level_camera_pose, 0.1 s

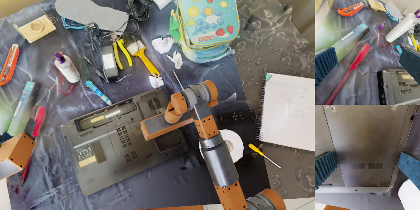R 79 745 135, 0 100 -2, 92 1 39, 88. L -354 670 112, -4 62 78, 86 -37 34, 88. Camera 800, 7 96 28, 100 -7 0
R520686284500600498592501539088 L412668278496562578586463534088

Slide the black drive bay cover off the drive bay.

R520687284500600498592501539088
